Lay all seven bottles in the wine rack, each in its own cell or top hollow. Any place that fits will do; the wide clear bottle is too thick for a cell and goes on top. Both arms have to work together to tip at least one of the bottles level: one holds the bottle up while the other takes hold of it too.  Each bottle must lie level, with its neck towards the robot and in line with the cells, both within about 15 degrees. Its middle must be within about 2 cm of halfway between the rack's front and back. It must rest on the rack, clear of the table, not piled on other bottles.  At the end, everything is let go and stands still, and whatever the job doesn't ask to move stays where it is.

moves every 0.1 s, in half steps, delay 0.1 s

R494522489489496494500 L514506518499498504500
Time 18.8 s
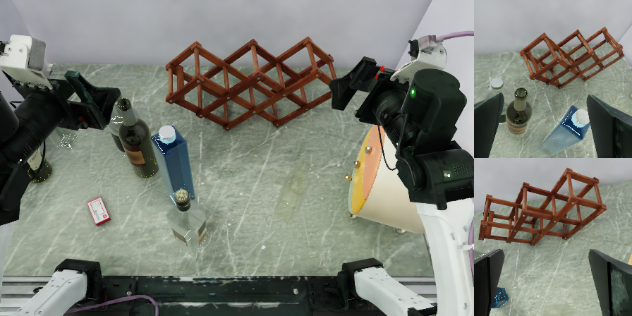C558 R561632373487523596595532505087 L443624363534509594592477468087

R489544476479492486500 L527512533498498511500
R481556467472488481500 L550518545495500515500
R476556464469484478500 L560520553495500517500
R478552464471484477500 L561516559498500519500
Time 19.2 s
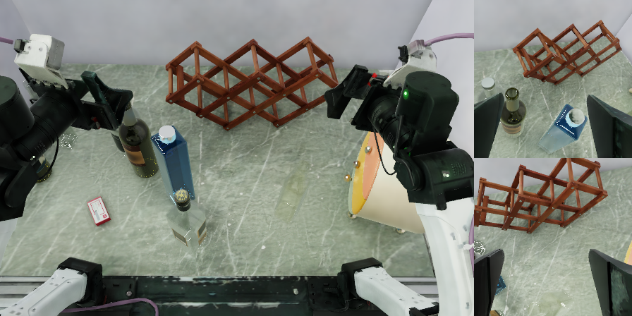C558 R559638370484533593596529506087 L450628366538514592591479465087

R490530471480488484500 L535494540507496513500
R492528471482490483500 L533478534512496510500
R490526469482488483500 L542462526516498507500
R481528467482484481500 L564468534514504509500
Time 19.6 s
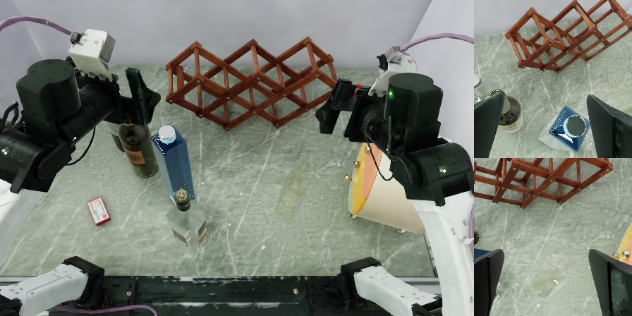C558 R556645366481545587597522509087 L459637373538526589592484465087

R487524474485488485500 L551472533512502508500
R489526474485488485500 L550480535512500508500
R490524471483488485500 L553476532512500508500
R485526466480486484500 L570474533514504507500
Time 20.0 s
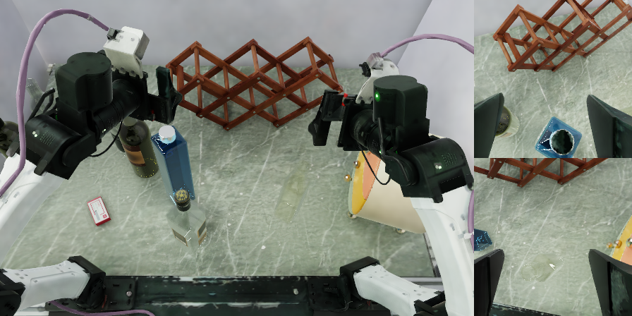C558 R553650362478555581597517514087 L469640377540531586592490461087

R489518474485488485500 L555470530513502504500
R491522473485488485500 L553478530513502505500
R492526471484488483500 L557476529513500505500
R487530466480486482500 L574474532513504505500
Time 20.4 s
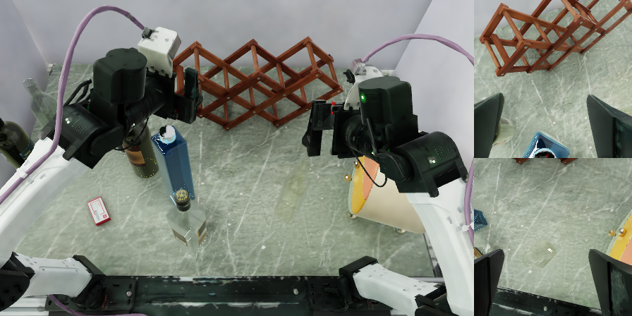C558 R550654358477564574597513519087 L479644380541535584591494458087

R491520473485488485500 L560474527513502504500
R490524471482486483500 L556480527511502502500
R492526469482486483500 L551476522511502502500
R489526465480484484500 L557470521512504500500
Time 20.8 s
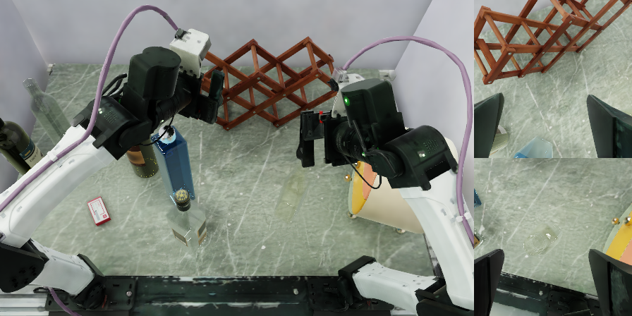C558 R547659354477572565596509525087 L489648384542538583589499455087

R489530465480484482500 L542468516512504498500
R492526469480486482500 L523468512512500498500
R494524471482486483500 L506458509513498495500
R497520476485488487500 L504454507515498493500
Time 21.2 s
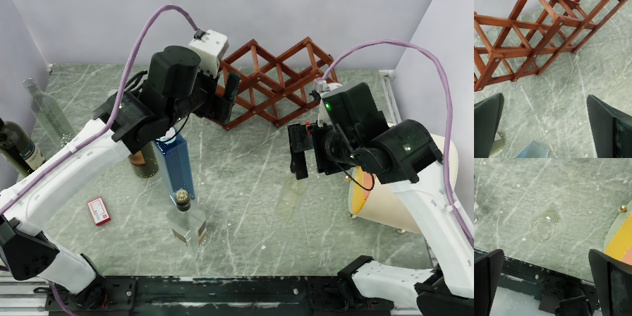C558 R545663350477579556595505531087 L494650385543540581588500453087

R501512484492492489500 L505456507513500493500
R499510486492492491500 L505458505513500493500
R497512486492492491500 L505460505511500494500
R496514489492492489500 L505470503509500496500
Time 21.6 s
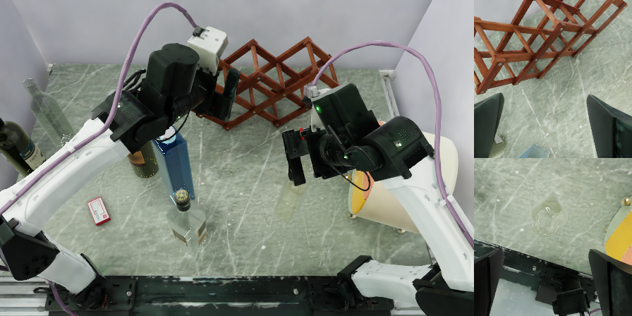C558 R544666348479583551594503535087 L494648385543538582589501454087

R496516489492490489500 L502486502
R496516489492490489500
R500512492494494491500 L498504500
R502508491495496493500 L498506500
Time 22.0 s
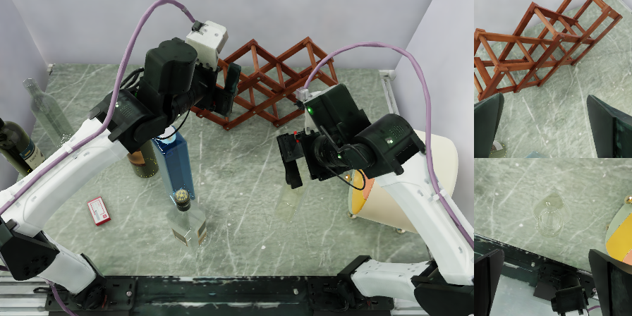C558 R543668347480586547593501538087 L495644386543533584589501454087

R505506493497496495500 L498506498
R505504493497496495500 L500506498
R505504495497496495500 L498506498
R505504495497498495500 L498506500
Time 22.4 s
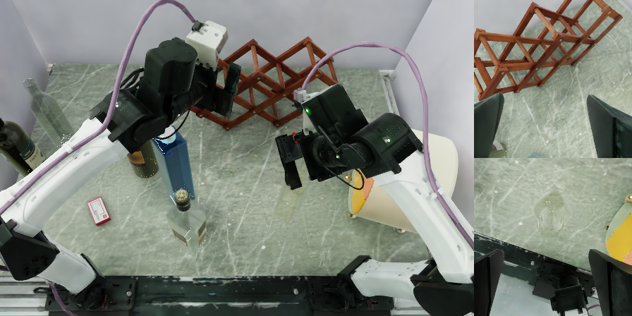C558 R542668347480587546592501538087 L495644386543533584589501454087

R503502495 L498506500
L500506498
L500506500
R502496502 L500506498
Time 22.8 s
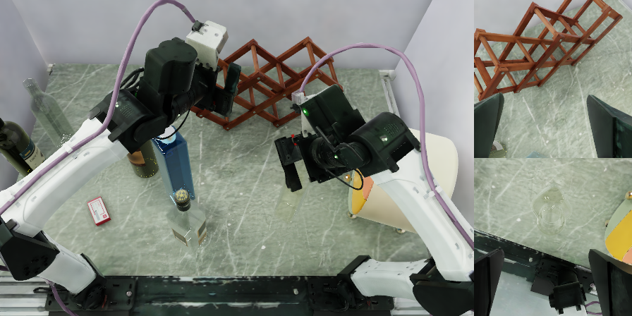C558 R543669346482588544592500539087 L495644386543533584589501454087

R500496502 L500506498
R498496502 L500506498
R498496502 L500506500
R498496502 L500506500
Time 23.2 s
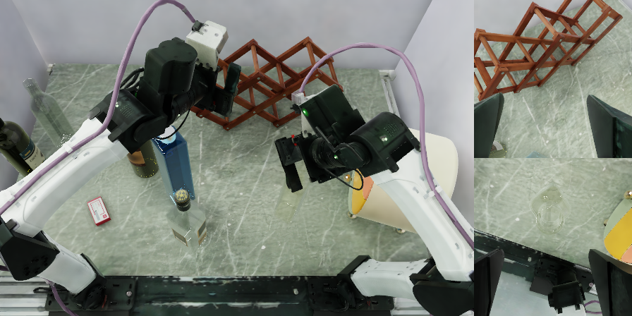C558 R543669346482588544592499539087 L495644386543533584589501454087

L500504500
L500506500
L500504500
L500504500
R496514513500504502500 L500504498
R495526524500506502500 L500504498
R495526524500506502500 L500504500
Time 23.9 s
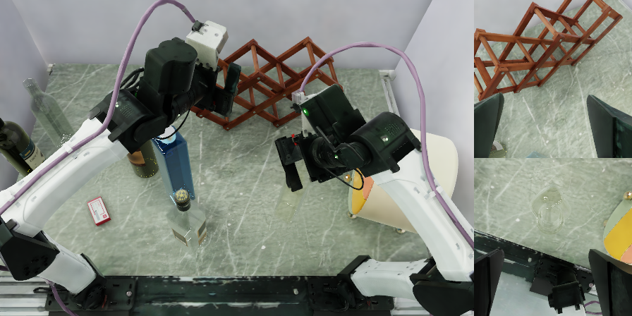C558 R543669346482588545592499539087 L495644386543533584589501454087

R491536524 L500504500
R491536526 L500504500
R493538528 L500504500
R493536528
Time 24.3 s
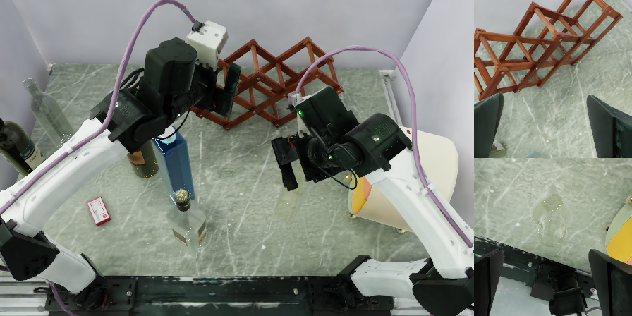C558 R542673348482588545592499539087 L495644386543533584589501454087

R493530526
R492528522
R494528520500502500500
R496528519
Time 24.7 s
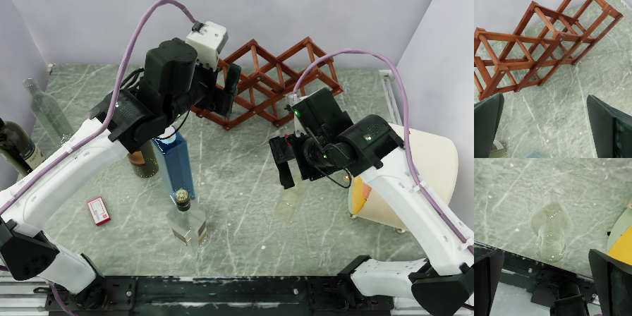C558 R541676351482587545593499538087 L495644386543533584589501454087

R498528519
R499524515
R500520512
R502516510500502500460
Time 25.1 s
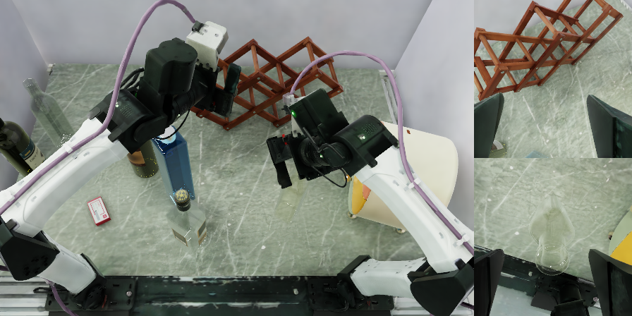C558 R540678352483587545593499538087 L495644386543533584589501454087

R502514508500502500460
R504514507500502500460
R504514507498502500460
R503512505500502500460
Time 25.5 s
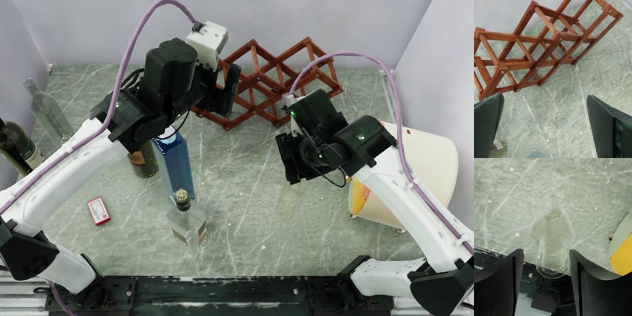C558 R540678352483587545593499537037 L495644386543533584589501454087

R501506504500500502470
R498506502500500500471
R498506502500500500471
R498506502
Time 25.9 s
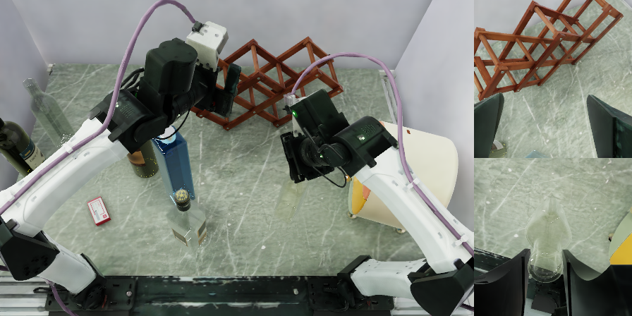C558 R540679353483587546593499537030 L495644386543533584589501454087

R498506502
R500506500
R500506498
R499506496
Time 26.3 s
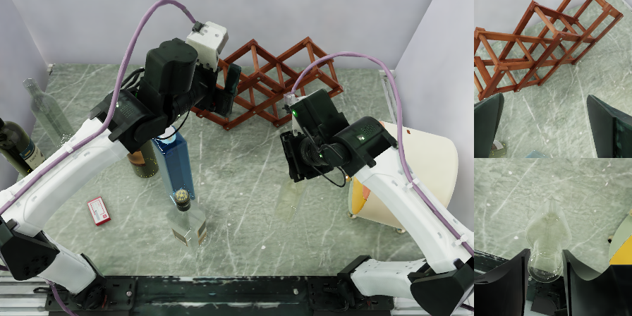C558 R540679353482587547593499537030 L495644386543533584589501454087

R501506496
R501506496
R501506496
R501506494
R501506494
R501506494
R501506494
R501506494
R501506494
R500478502502500502490
R498452511509500502490
R497434517522490496490
R496416521535482491490
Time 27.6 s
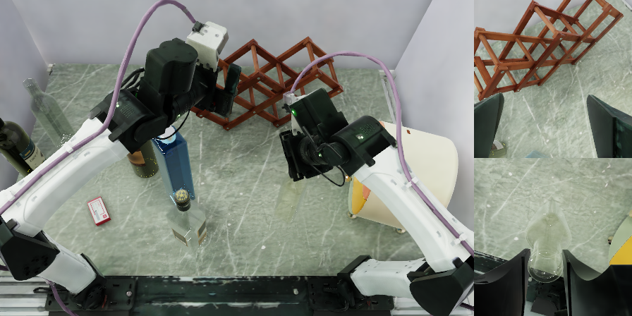C558 R540679354483587546593499537030 L495644386543533584589501454087

R496414521546472487490
R496416521554466485490
R492424522558464484490
R493430526560464484490
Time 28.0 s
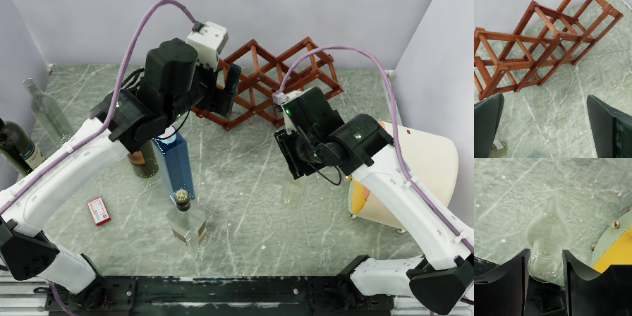C558 R539675356484583553587486548030 L495644386543533584589501454087

R491444526560466482490
R487452529559466480490
R484456532561468480490
R482452534564468481490
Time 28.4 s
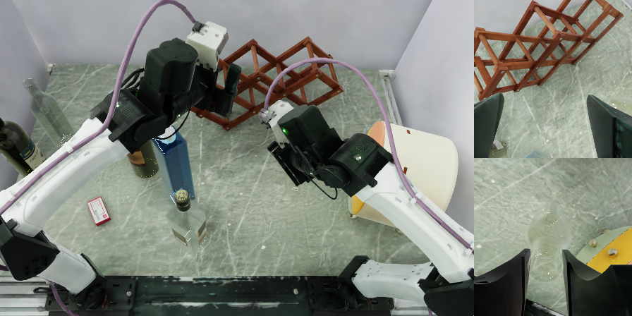C558 R538675356482576562575470559030 L495644386543533584589501454087

R480448535566470485490
R478444535567470487490
R476444533567472489490
R474442534569472488490
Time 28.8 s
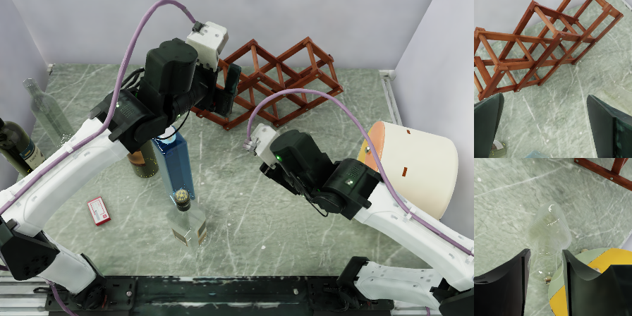C558 R536681357478567571555448566030 L495644386543533584589501454087

R471440530569474490490
R471438528569474490490
R469432527572476492490
R468428525572476494490
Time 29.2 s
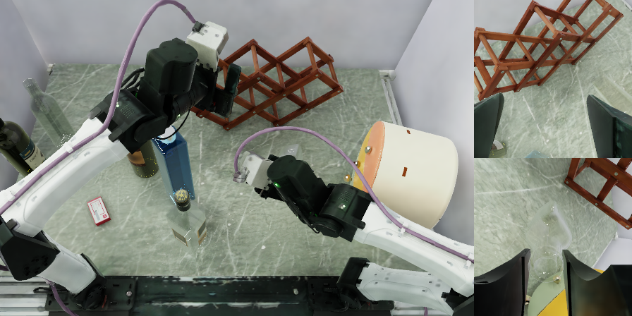C558 R533688357472556578534430563030 L495644386543533584589501454087

R467426521573476496490
R467424517571478498490
R464420515571478498490
R462418514571478500490
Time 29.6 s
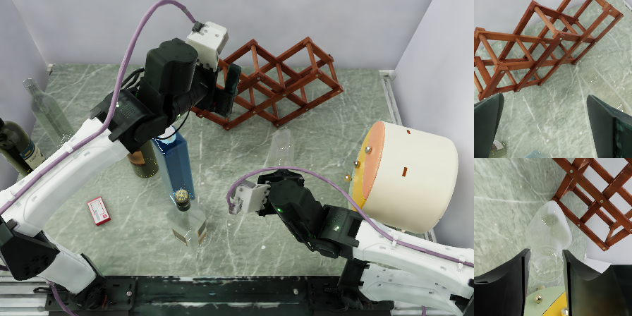C558 R529694357464544582514415552030 L495644386543533584589501454087

R462414512572478502490
R461412510572478502490
R459412510570480502490
R457412511566482503490
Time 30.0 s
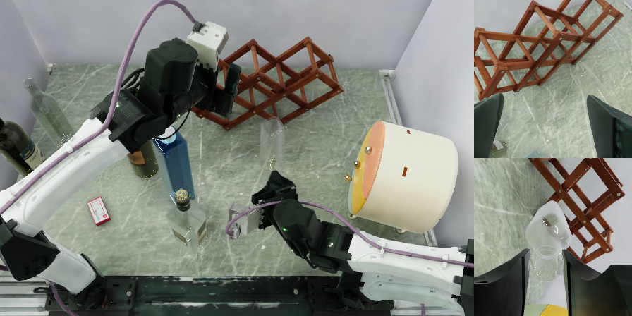C558 R526698357455532584495406533030 L495644386543533584589501454087

R463408509555488509490
R469406506544490516490
R470404504535492522490
R472412504529492523490
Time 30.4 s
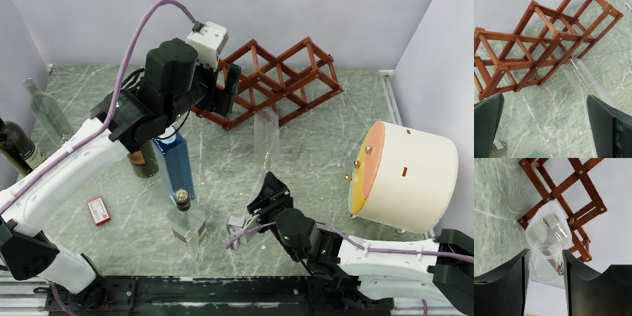C558 R524701357452525584484403519030 L495644386543533584589501454087

R474428503524494518490
R474438501522492516490
R476442503519494515490
R476438503520494518490
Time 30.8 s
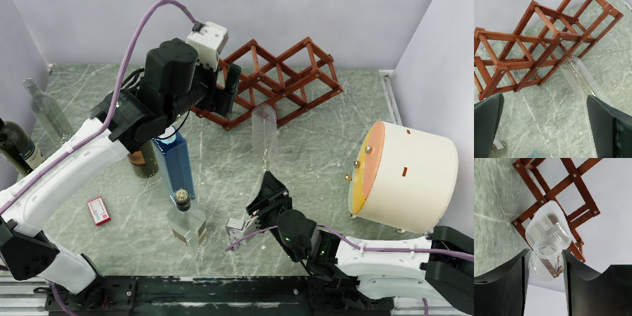C558 R523701358450522584481403514030 L495644386543533584589501454087

R476430503518496521490
R476424503519496523490
R478420504519496525490
R478420504519496525490
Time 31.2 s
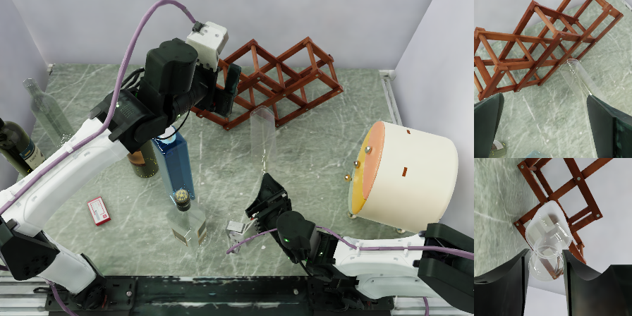C558 R523703357450523584479403514030 L495644386543533584589501454087

R478420504517496525490
R478422502517498523490
R480424504517498523490
R482428504515500522490
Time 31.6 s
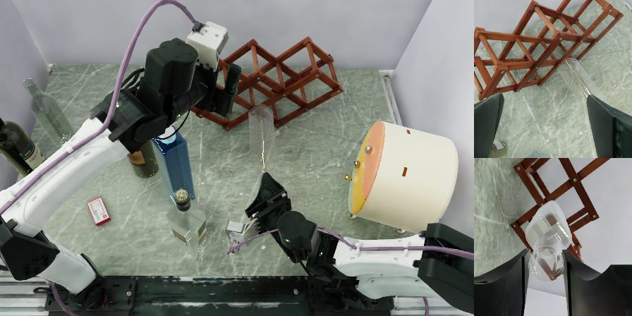C558 R522701357449521583480403512030 L495644386543533584589501454087

R485436505512500520490
R491454504507500517490
R496478503504502509490
hold
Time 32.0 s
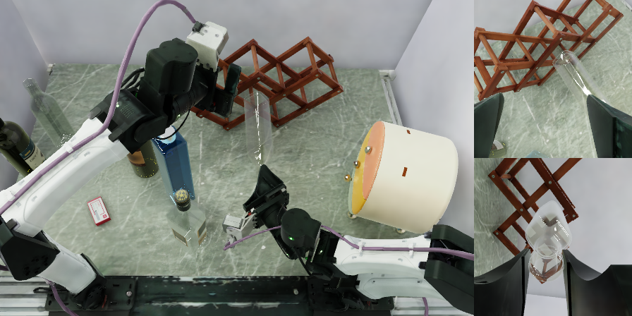C558 R520692358446510584490401505030 L495644386543533584589501454087

R502512502
R502514500
R500514498
R500514498
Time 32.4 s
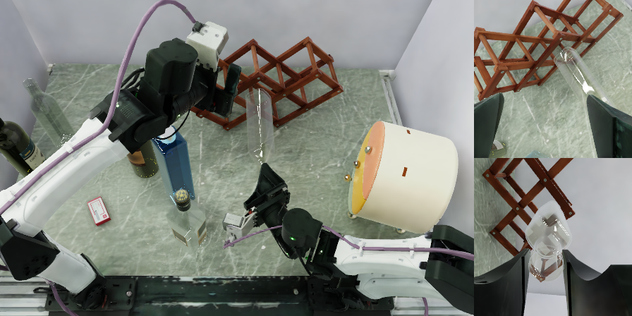C558 R520691358447509585491400504030 L495644386543533584589501454087

R500514498
R500514500
R500512500
R500510500
R500508500
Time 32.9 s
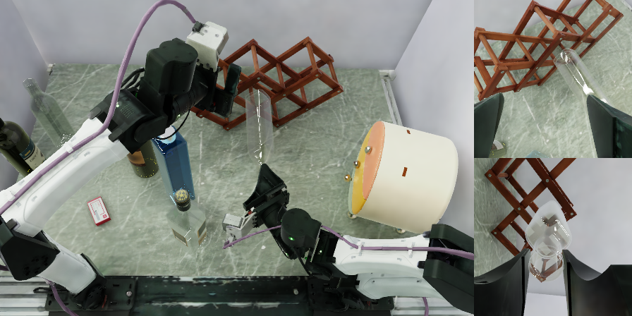C558 R520692358447509584490401505030 L495644386543533584589501454087

R502506500
R502506500
R502506500
R502504500
R500504500
R500502498
R500502498
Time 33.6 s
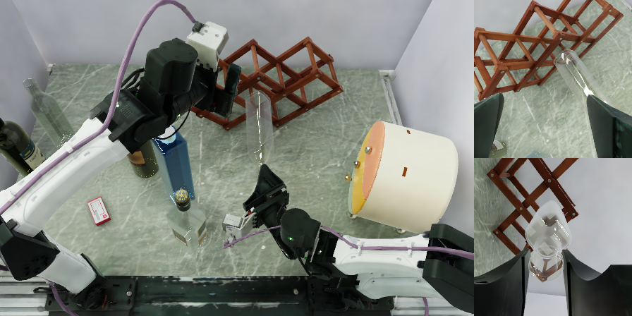C558 R520692358447510584490401506030 L495644386543533584589501454087

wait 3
R503504505500498498490
R504508511497496496490
R505510513497496495490
R504508511
R504502507
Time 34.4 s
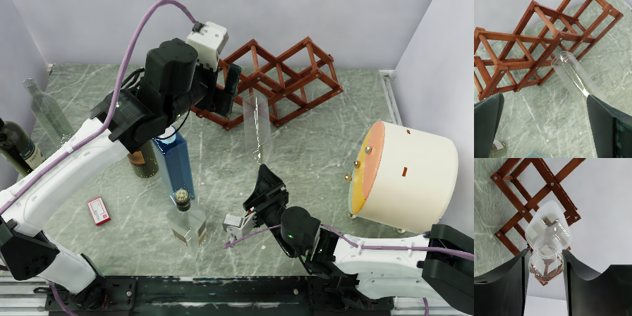C558 R520693359446512583488401507030 L495644386543533584589501454087

R501498506
R501494506
R504492509
R504492509
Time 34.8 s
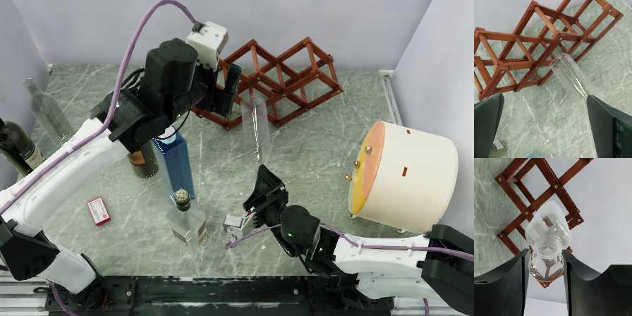C558 R519695359444514582486401508030 L495644386543533584589501454087

R506492511
R504492511
R504492511
R504492511
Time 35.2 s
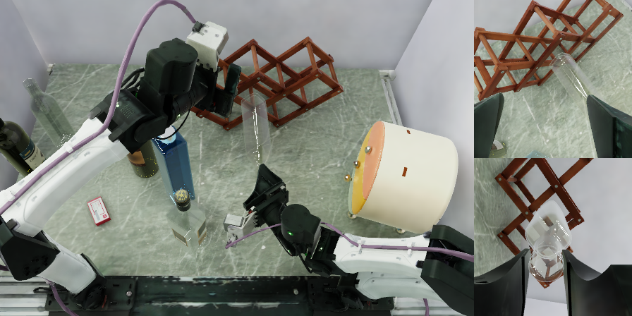C558 R520695359444514582487401508030 L495644386543533584589501454087

R502492510
R502492510
R500492510
R500492512
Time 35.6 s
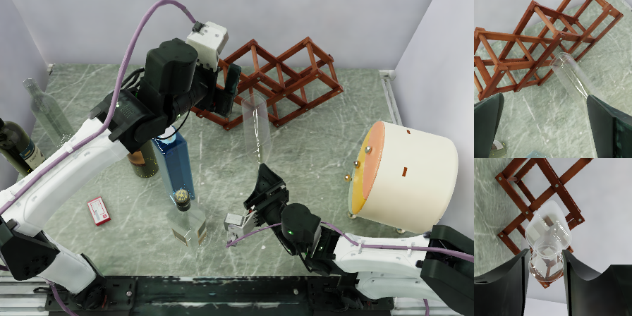C558 R520695360445515582486401508030 L495644386543533584589501454087

R500490512
R498486511505502503490
R497480507505500505490
R495478507505500507490
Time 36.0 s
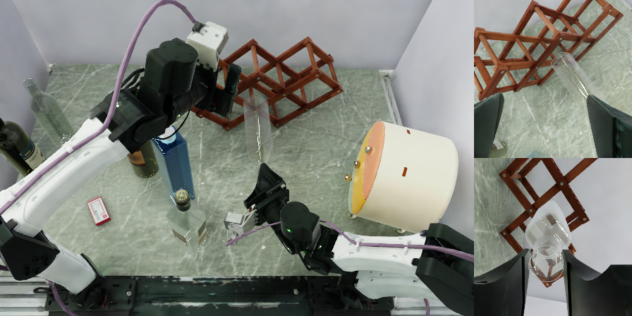C558 R521697361446517582484402510030 L495644386543533584589501454087

R495476507507500507490
R496476509507500507490
R496478509505500507490
R497480507505500505490
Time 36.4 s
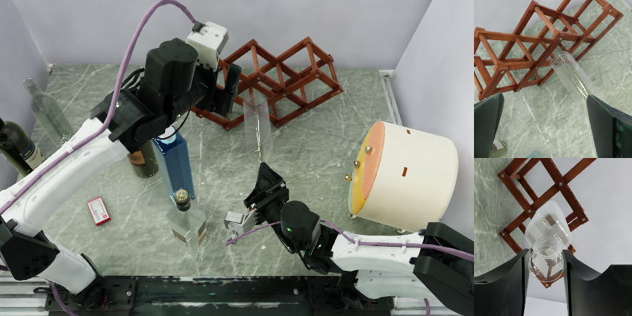C558 R520696362446516582485401509030 L495644386543533584589501454087

R497484507
R495484505
R495484507
R495486507
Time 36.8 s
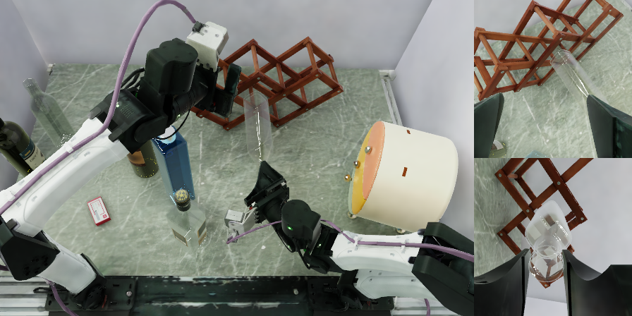C558 R521696362446515583486401508030 L495644386543533584589501454087

R495484507
R495484507
R493482507
R493482507
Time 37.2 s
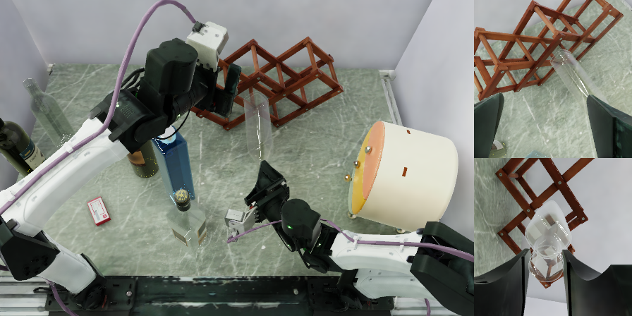C558 R521696363446515583485401509030 L495644386543533584589501454087

R493482507
R493480507503500505490
R493480507503500505490
R493480507503500505490
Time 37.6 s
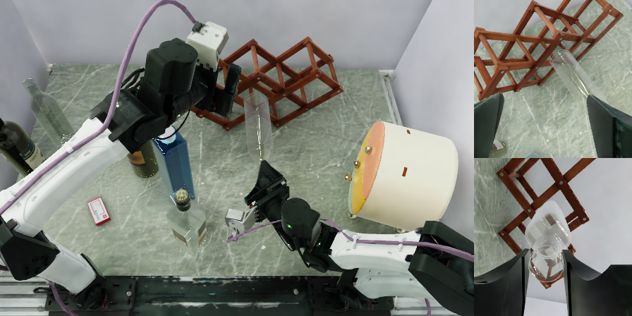C558 R521697363446516582485402509030 L495644386543533584589501454087

R491480508503500505490
R491482508503500505490
R494480509503500505490
R494480509505500505490
